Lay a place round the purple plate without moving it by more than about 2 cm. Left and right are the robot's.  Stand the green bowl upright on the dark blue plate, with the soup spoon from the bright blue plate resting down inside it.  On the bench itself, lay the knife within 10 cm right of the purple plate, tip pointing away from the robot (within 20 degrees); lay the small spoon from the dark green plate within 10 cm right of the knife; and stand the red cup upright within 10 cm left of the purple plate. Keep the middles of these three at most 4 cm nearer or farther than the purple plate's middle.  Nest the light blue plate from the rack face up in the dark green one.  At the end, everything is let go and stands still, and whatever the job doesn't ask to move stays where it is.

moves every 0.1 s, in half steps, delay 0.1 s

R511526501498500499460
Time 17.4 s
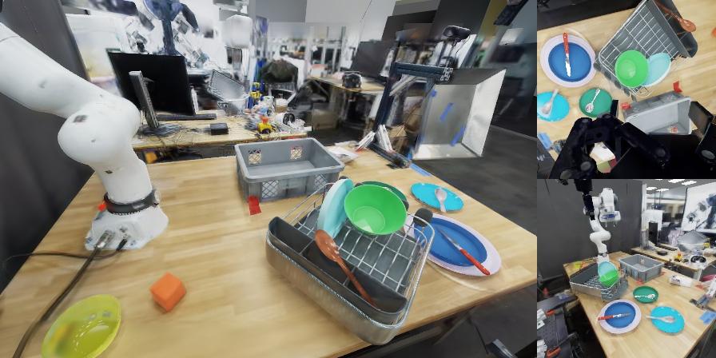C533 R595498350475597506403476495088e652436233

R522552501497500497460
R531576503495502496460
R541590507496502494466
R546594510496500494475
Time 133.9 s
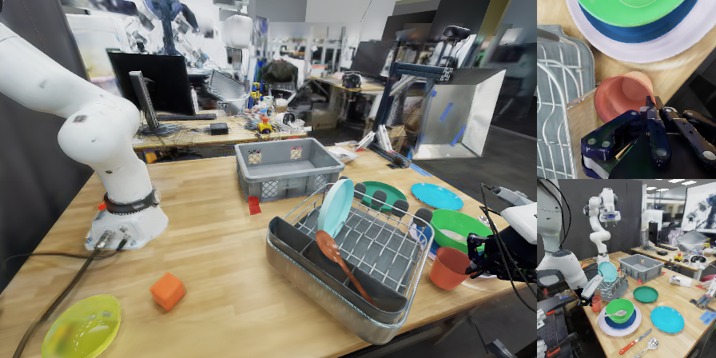C533 R621612329485597518573523436004e652452301

R492502503
hold
hold
hold
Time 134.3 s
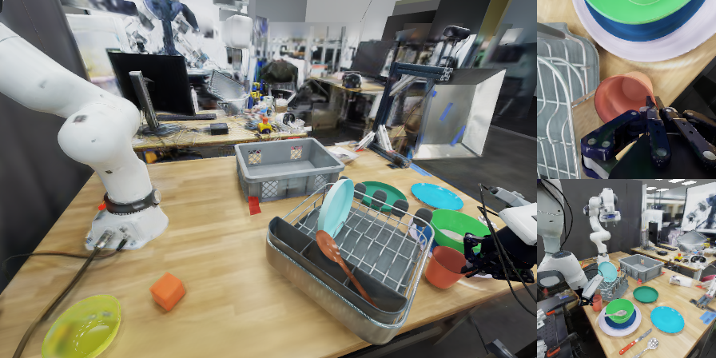C533 R619612329484597519573524436004e653453302

R504496500
R504496500
R504498500
R504498500
R504496500
R503496499
R503496499
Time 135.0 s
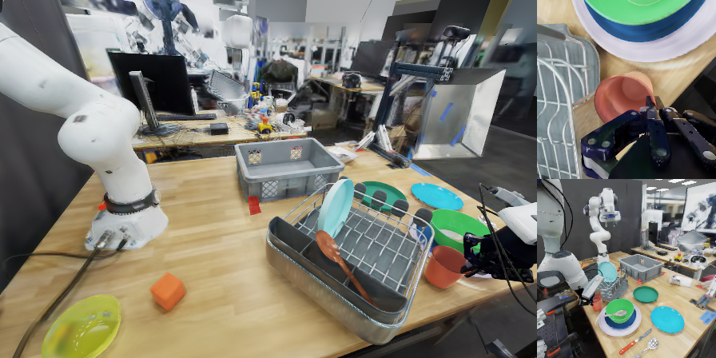C533 R619612330484597519573525436004e653453303

hold
hold
hold
hold
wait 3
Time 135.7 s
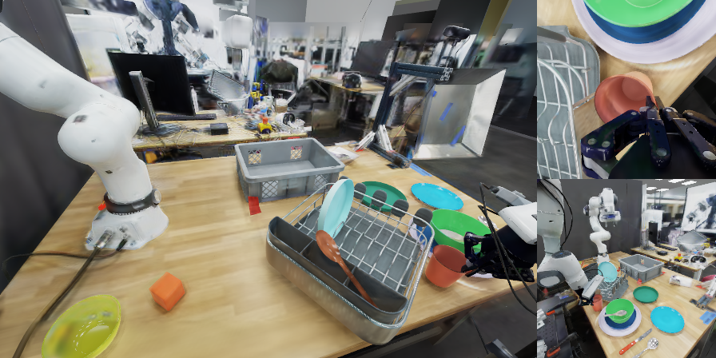C533 R620612330484597519573525436004e653453302

hold
hold
hold
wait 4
R498504510
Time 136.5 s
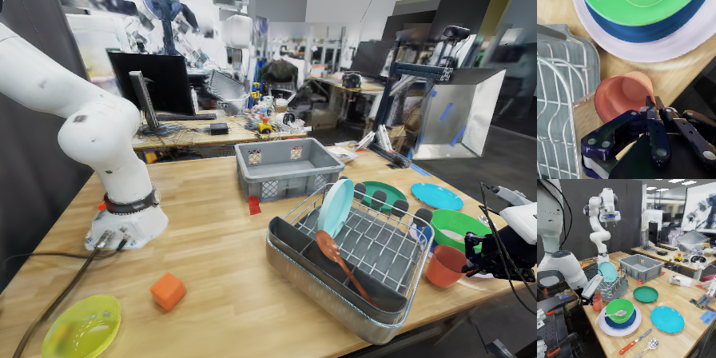C533 R620612329484597519573525436004e653453302

R495506520
R493506530
R492508536
R492508536
R494508532
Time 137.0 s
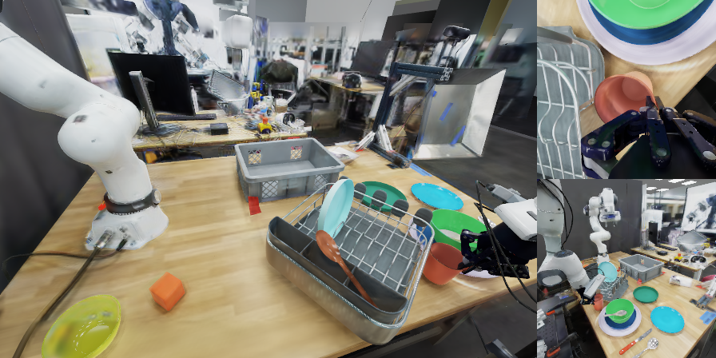C533 R618612333483597519573525436004e653453302

R493510530
R493510530
R492508527
R490508531
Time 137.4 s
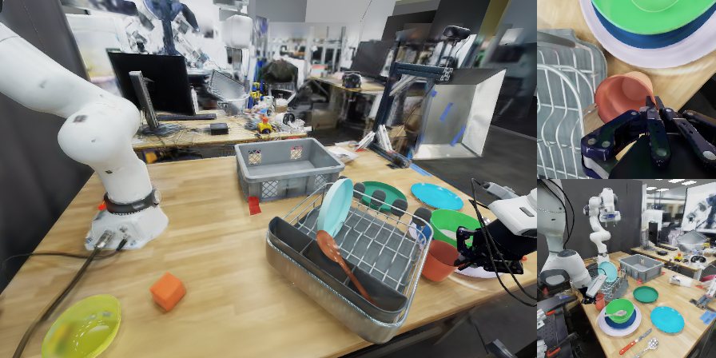C533 R618612334483597518572525435004e653453302

R488508532
R489508530
R488506532
R486506531
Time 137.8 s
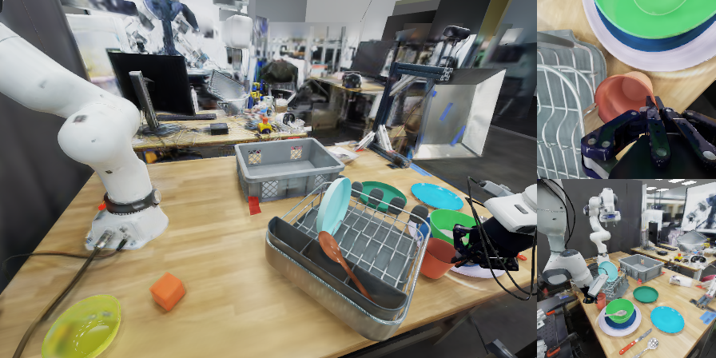C533 R618612336483597518572525435004e652453302

R488508527
R489506524
R491508520
R493508516
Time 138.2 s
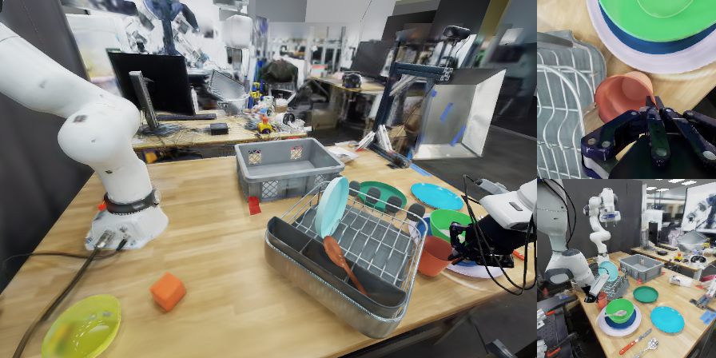C533 R617612338483597518572525435004e651453302

R493508516
R493508516
R493506515
R495506511
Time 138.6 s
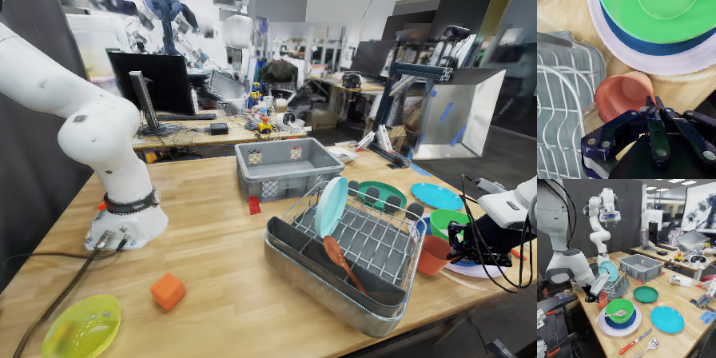C533 R616612339484597519573524436004e650453302

R498506505
R499506502
R501506498
R501506498
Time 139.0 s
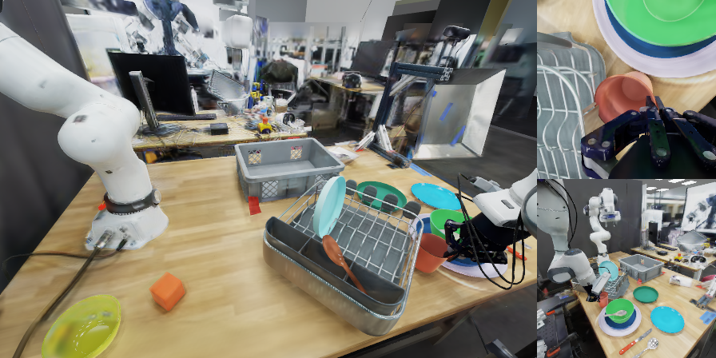C533 R616613340484597519573524436004e649453303

R501504498
R502504496
hold
hold
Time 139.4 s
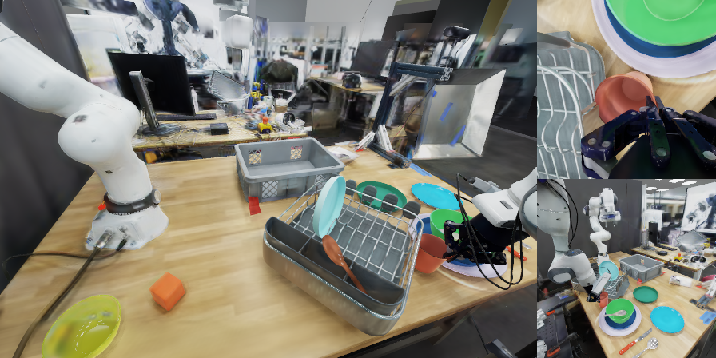C533 R616613340484597519573524436004e649454303

hold
R503498499
R503498499
R505500498
R506502496
R506502496
R506502496
R506500496
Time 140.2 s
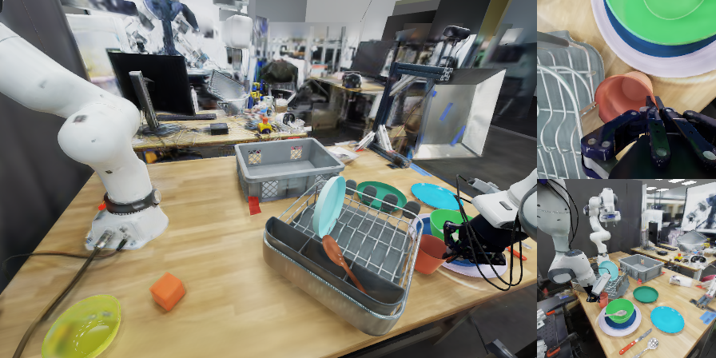C533 R616614340484597519573525436004e650454304

R505500498
R505500498
R505500498
R503500497
R503498497
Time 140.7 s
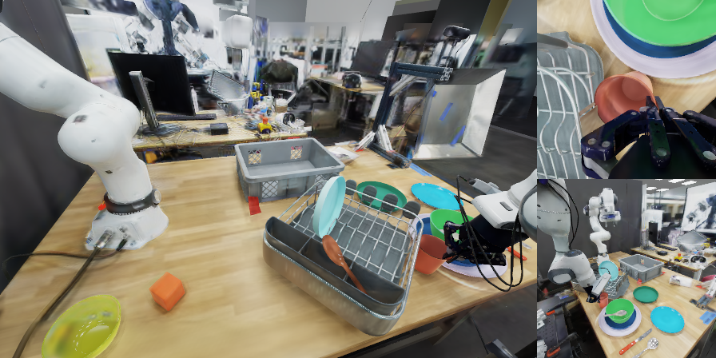C533 R616614340484597519573524436004e650454304

hold
hold
hold
hold
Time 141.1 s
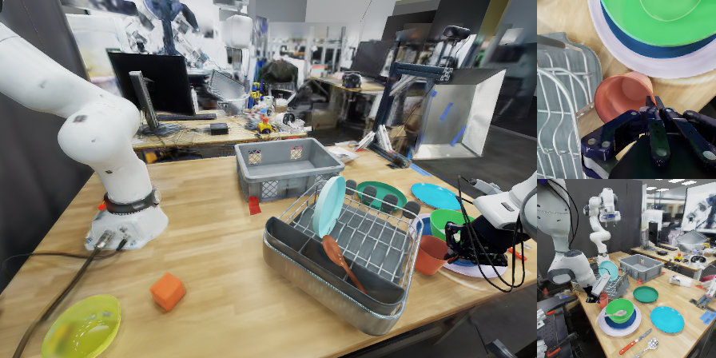C533 R616614340484597519573524436004e650454304

hold
R497498503
R496500505
R496500505
R496500505
R496500505
R496500505
R496500505
R496500505
R497500503
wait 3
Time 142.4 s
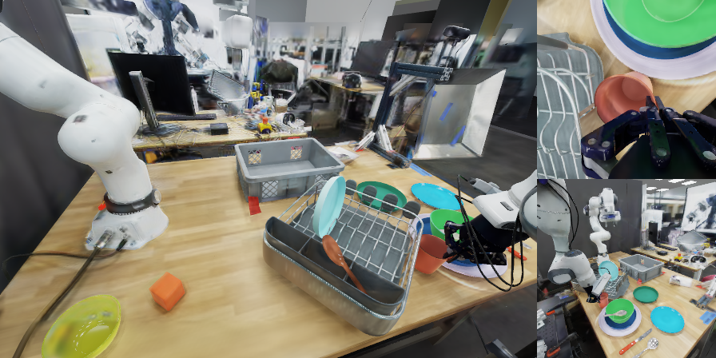C533 R616614340484597519573525436004e650454304

hold
R498500499498500499524
R498500499498500499524
R498500499498500499521
R499502497498502499513
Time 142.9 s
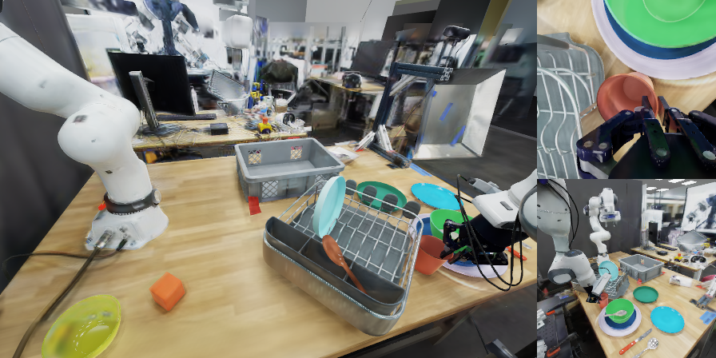C533 R616614340484597519573525436023e650454304

hold
R503500497
R503500499
hold
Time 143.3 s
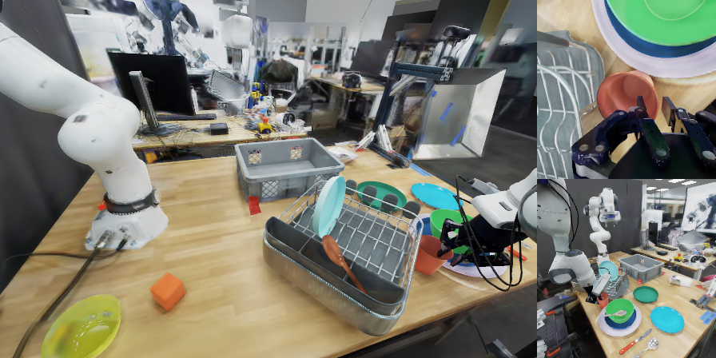C533 R616614340484597519573524436028e649454304

hold
hold
hold
hold
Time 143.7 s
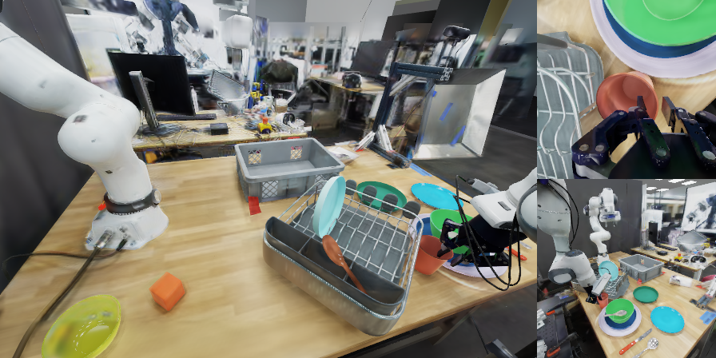C533 R616614340484597519572524435028e649454304

R503476497
R506454496
R506414496499498497500
R508380493497498497500
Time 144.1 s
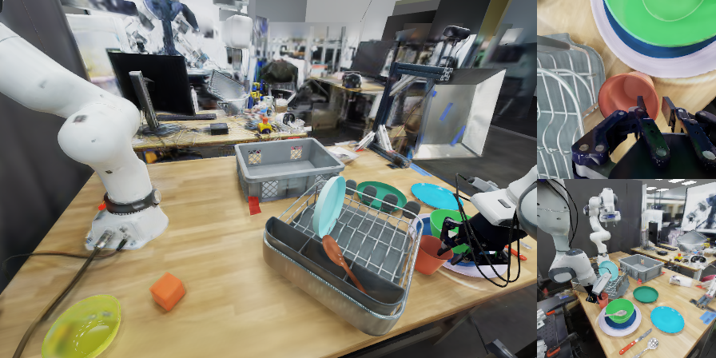C533 R615611341484597518572524435028e649450298

R510354493495498491500
R518344495494498484500
R519352506493498477506e338440233
R510360516489496475506e318472252
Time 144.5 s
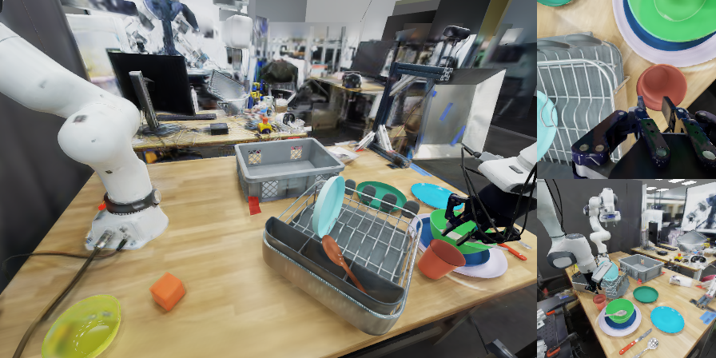C533 R613593342484598514571521432030e644440276

R497378527491494476500e339494304
R495402535497492479500
R509444524499496482500
R518478513498500490500
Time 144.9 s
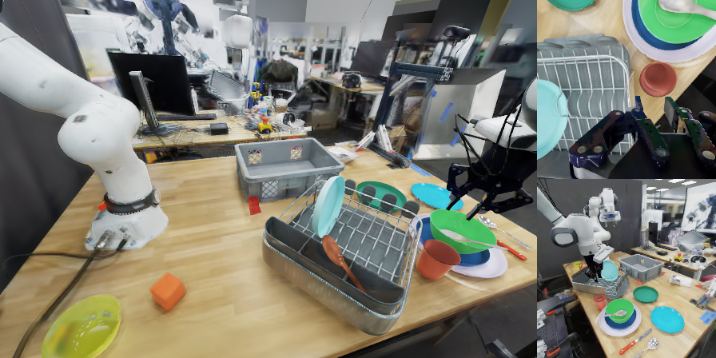C533 R609576346492599510574513434034e628437253

R523498508
R520506505
R515508507
R513508506
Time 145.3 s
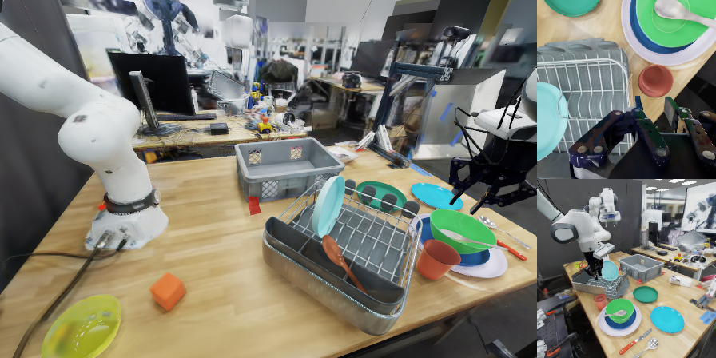C533 R611575346494599510574511433034e625438249

R508506506
R503504503
R498504504
R495502502
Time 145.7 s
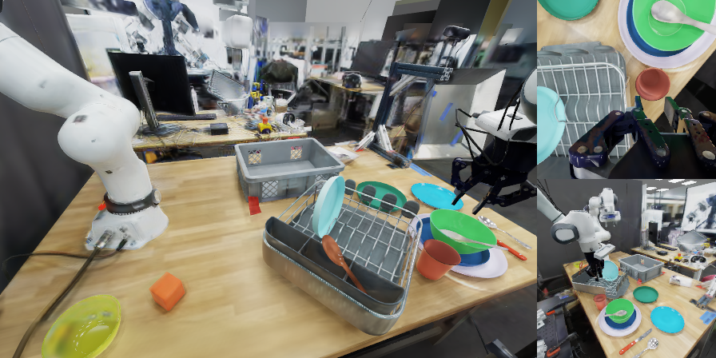C533 R612576346495599509574510433034e624438250

R496502500
hold
hold
hold
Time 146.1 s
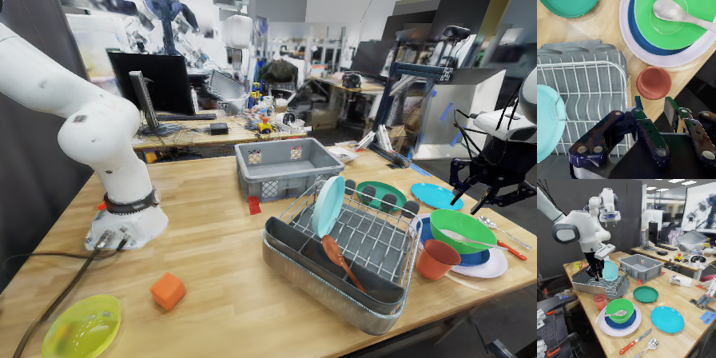C533 R611576346494599508574510434034e625438251

hold
hold
R508518488504504502468
R515538476505508502468
R521562459506514505472
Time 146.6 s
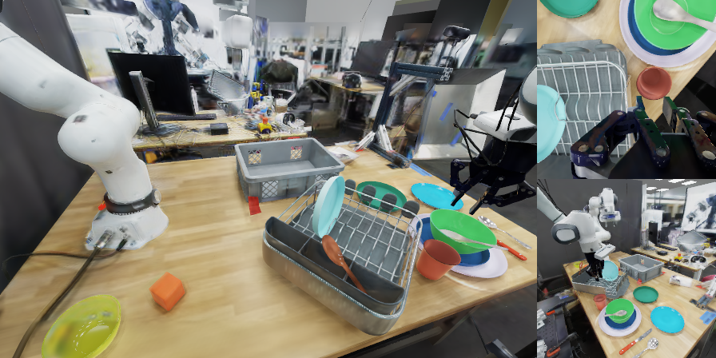C533 R612577346494599509574511433021e626438253

R525580445505518509481
R526584439505520509490
R526586439504522511500
R523588440505524513500
